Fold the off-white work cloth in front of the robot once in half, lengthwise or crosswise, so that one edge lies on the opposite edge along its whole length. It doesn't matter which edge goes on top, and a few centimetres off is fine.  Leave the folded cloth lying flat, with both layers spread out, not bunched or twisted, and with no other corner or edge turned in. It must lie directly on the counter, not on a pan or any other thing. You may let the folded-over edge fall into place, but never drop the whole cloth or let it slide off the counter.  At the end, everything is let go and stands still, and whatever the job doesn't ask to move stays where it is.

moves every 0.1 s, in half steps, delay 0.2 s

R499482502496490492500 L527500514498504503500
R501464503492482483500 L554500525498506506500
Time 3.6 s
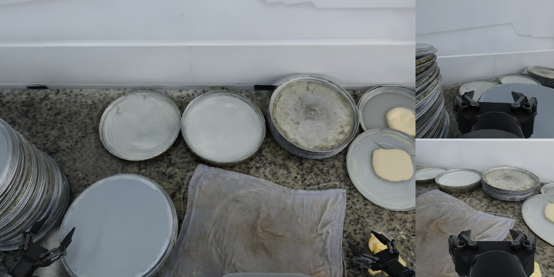C562 R621776309469557576593500537090e586757186 L397738312538525589592497461089e426758192

R502466504494484484500e576446477 L549498521498506506500e488478472
R501476506493486485500e576438474 L549500521498506506500e480468465
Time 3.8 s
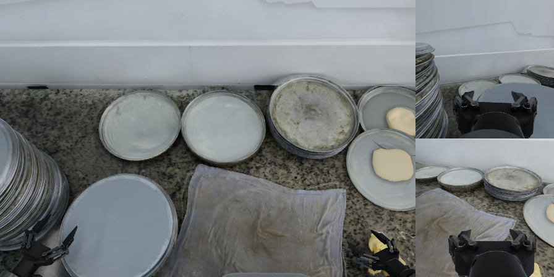C562 R621774309468559574591499541090e590756185 L400739313539527588592498460089e426758191

R499486502489484485500 L561508525496508509500
R497478508491482484500 L575502529497510508500
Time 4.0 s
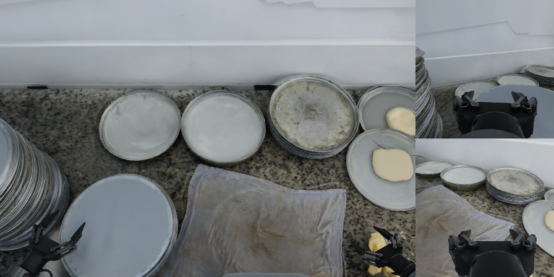C562 R621770310467561573589495545090e595752184 L404738316540527588591499459089e425757190

R498482506495488489500e557444488 L548498518498506506500e479482488
R502484508495490489500e561432486 L547498520498506506500e472476488
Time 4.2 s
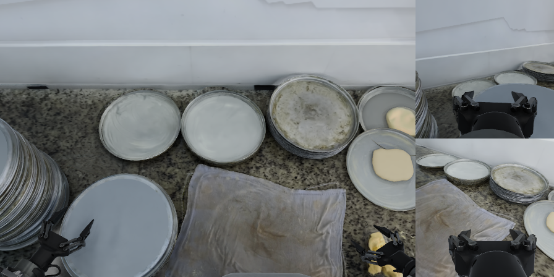C562 R621769310466566567586492551090e604746183 L411739319541530586590501457089e423754188

R499490504490486486500 L559508523494508508500
R499484512491482484500 L573504528497510508500
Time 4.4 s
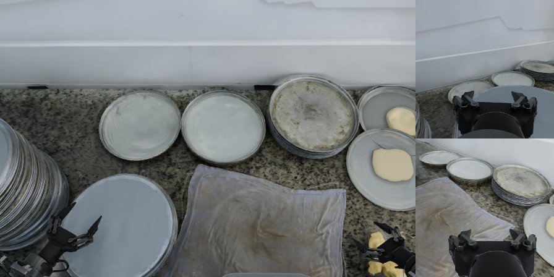C562 R621767311466568565584490554090e609741183 L416738321542531585589503455089e421753187

R500488510495488489500e553442505 L549498521499506504500
R501490513495490489495e554430503 L549500521498508506500e460476502
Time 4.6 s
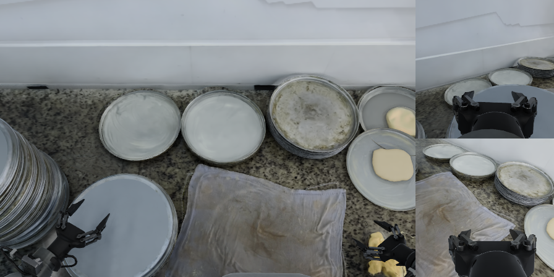C562 R620766312466571561580487559090e615735183 L422740324543534584588505453089e418752188

R502496508490486486495 L557504527498508511500e445468506
R500490517491482484500 L572508525496510509500
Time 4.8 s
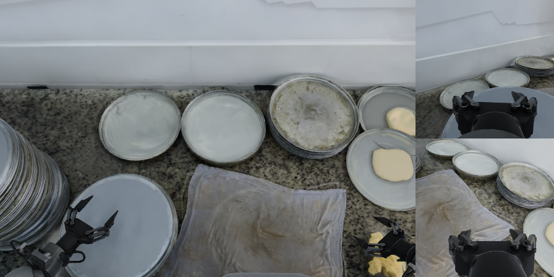C562 R620764314466572560578486561090e619732183 L426739325544534583587505451089e417752189

R501492513495488489500e542446519 L550504515497508505500
R501494516495488489493e542440519 L548500518498508506500e452474520
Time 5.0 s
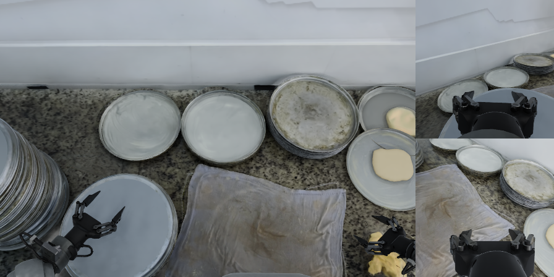C562 R620763314467577555573484566086e625724185 L433740329545537581585508449089e411748190

R503500514490486486493 L556504528497508508500e438466530
R500496522491482484495 L572510525496512509500
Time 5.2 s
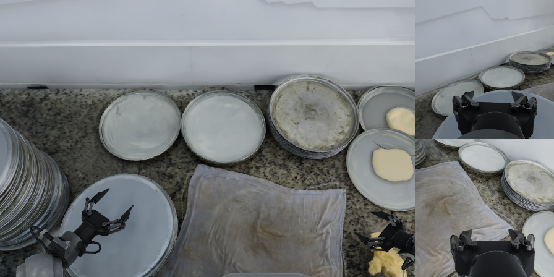C562 R620763316468578553570482569084e629720188 L437740331546539580584510446089e407747193

R499496516495488489500 L546506517498508506500
R499498519495488489493e530452528 L548504518498506506495e433446534
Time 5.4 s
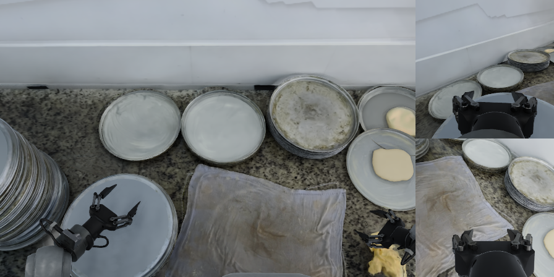C562 R620763317469581550567482572080e632716190 L442741333547541578583511445089e402744195

R500500522495486487493e534442538 L557508527496508509495e405416554
R499502523491482484495 L570516521494512513500
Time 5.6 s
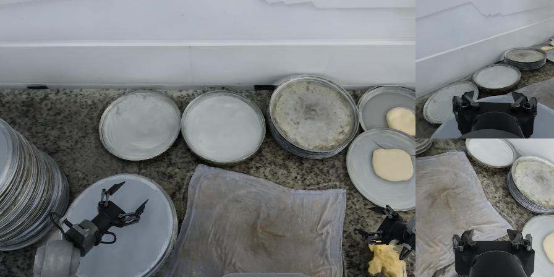C562 R620762319470583546562480576078e636712194 L448741336548542577581513442089e396742200

R499502516495488489500 L545508516497508508500
R498502521495488489494 L548508516497508508494
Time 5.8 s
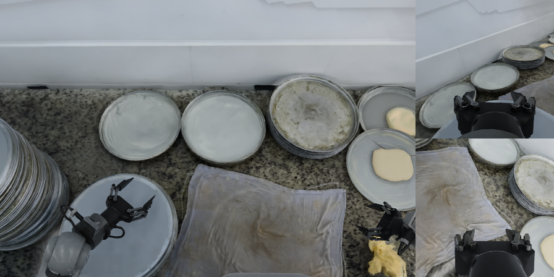C562 R620762321472586543557479580073e639706198 L454742339549546574578514440085e386734206

R499506523493486488494 L557512527496508509494e441424593
R497506529493482485500 L563516529497512512500e443410611
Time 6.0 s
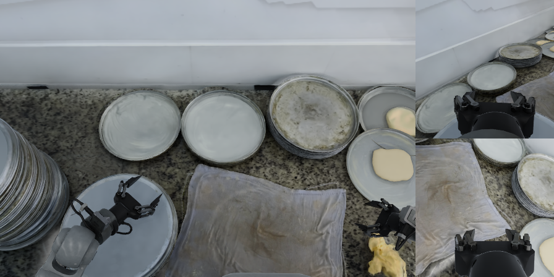C562 R620762323473588540553479582071e642704202 L459743341550548573576516437084e381728213

R498506518495488489500e517466538 L538510519499508509500
R496508519494488491493e516466540 L537512520497506508494
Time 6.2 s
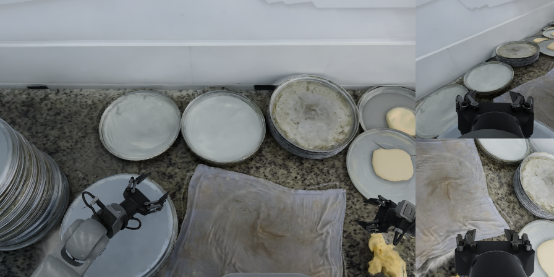C562 R620763325475589538549478584068e643702205 L464744343550550571574517435080e376722221

R500512522492486487493 L554514527496508509494e493472602
R497512529493482485495 L561514532497512512500e494450619
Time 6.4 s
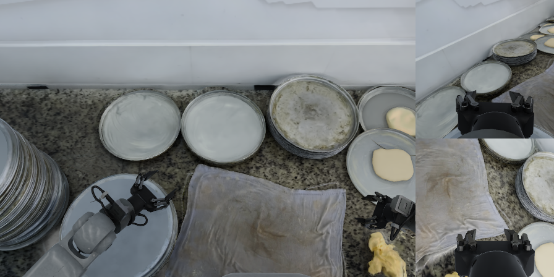C562 R620764327477591534543478587066e645698211 L470745345551552568571519432079e373716231

R495506521495488489500 L539512524498508511500e496454584
R496510519495488489493 L542514527497508512494e504452593
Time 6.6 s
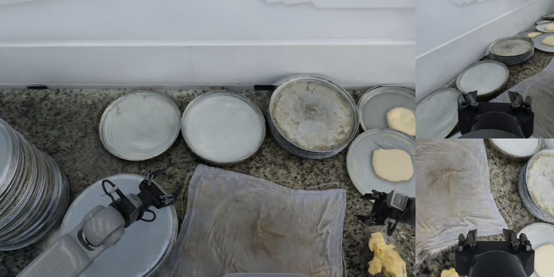C562 R620765330480593531538479590061e647696216 L476747348552555566569520430074e372714241

R499516523493486488494 L552516531497510512494
R495518528492484487500 L561520535497512515500
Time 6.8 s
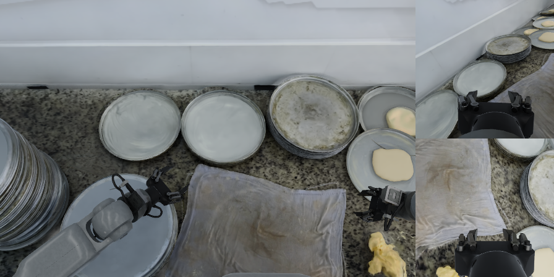C562 R620765332483594528533478592059e648694220 L481748350552557564566521428073e372709250

R496514519494488491500 L536514525498508511500
R496514519494488491493 L535514524498508511492
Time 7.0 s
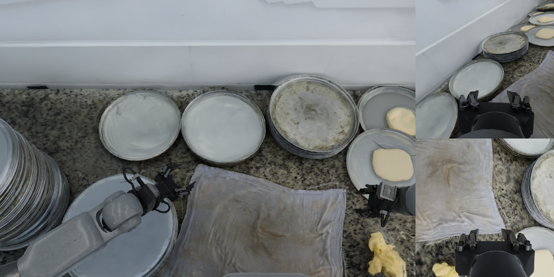C562 R620767334486596525528479594055e648693225 L487750353552560561562522425069e374705260

R500520522493486488493 L548522528497510512493
R495524528492484487495 L561524532497512515495
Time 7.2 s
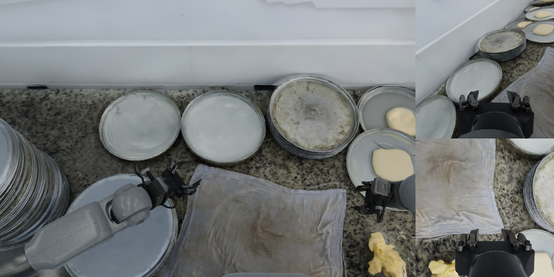C562 R620768337488597523523480595053e649691230 L491751355551563558559524423067e376701269

R495518518494490491500 L534516525498506511500
R495518518498494496494 L534518525498508511492
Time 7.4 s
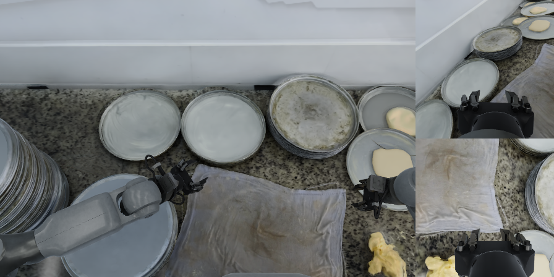C562 R620769338490597521519481596049e649690233 L496753356552565556555525420062e379698276

R500524522498498499494 L546528529495512514492
R499528523498500499495 L556532531494514515495
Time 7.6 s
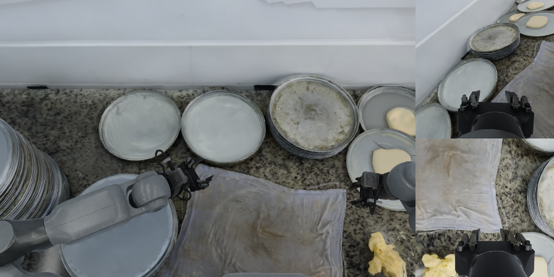C562 R619772341493598519515482597047e649689239 L501756359550568553551526418060e384693285

R498520518 L532520527498506511500
R497522515499500502493 L531524526498508511491
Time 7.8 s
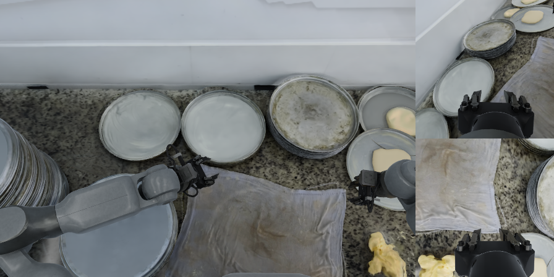C562 R619773343493598519514482597043e649689241 L506758361550571550547526416055e388691291

R498528521499500502494 L542536527495512514491e568458556
R500532522 L552538531494514515494e584452562
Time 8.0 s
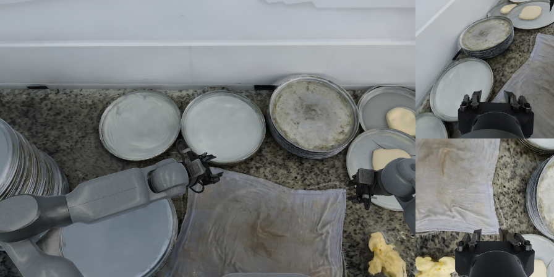C562 R619776345493598519514482597041e648688244 L511761364548574546542527413053e395687298

R497522515 L528524526497508512500
R497524515500498500494 L525528527498508513491
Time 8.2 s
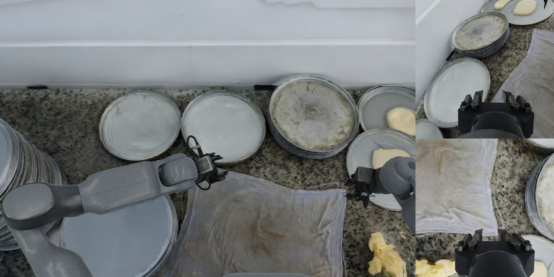C562 R619779348493598519515482597036e648688246 L516765365547578542535527410047e402683304

R496532519500498500494 L535544524496514517491e580466543
R499538519 L545550526495516518494e599460546
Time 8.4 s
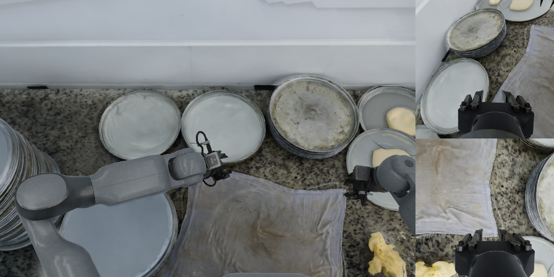C562 R619781349493598519515482597035e648688248 L519768368545580539531527409045e409680308

R499524512 L519528525499508512500
R498528511 L516532523498508511493
